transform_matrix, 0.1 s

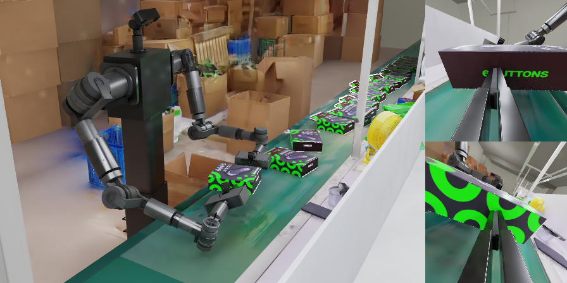R 489 -164 123, -3 100 0, 90 3 43, 0. L 484 17 119, 4 -100 -1, -100 -4 0, 0. Camera 951 -1672 888, -33 88 -34, 94 35 0
right matrix: -0.435 0.900 -0.032 0.489 -0.012 0.029 0.999 -0.164 0.900 0.435 -0.002 0.123; gripper: 0.000
left matrix: -0.003 -0.999 0.045 0.484 -0.013 -0.045 -0.999 0.017 1.000 -0.003 -0.013 0.119; gripper: 0.000

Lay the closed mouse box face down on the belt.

right matrix: -0.126 0.992 -0.032 0.488 -0.005 0.032 0.999 -0.165 0.992 0.126 0.000 0.124
left matrix: 0.310 -0.950 0.040 0.482 0.004 -0.040 -0.999 0.014 0.951 0.310 -0.008 0.119
